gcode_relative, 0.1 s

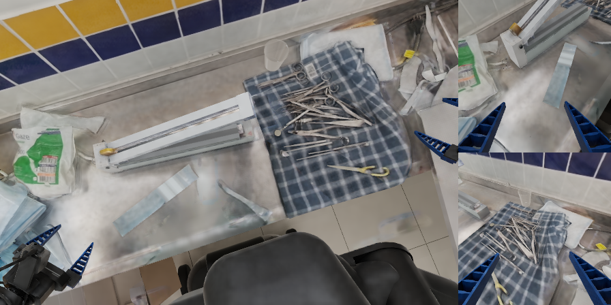R 248 -510 223, 73 40 -55, 49 -87 1, 101. L 244 354 148, 56 -54 -63, -72 -70 -4, 84. Camera 194 -9 892, 18 -6 -98, -31 -95 0

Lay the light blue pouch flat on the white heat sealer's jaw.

T2 G91 G1 X-0.3 Y-9.1 Z-15.8 A0.9 B0.5 C-4.3 S75.4
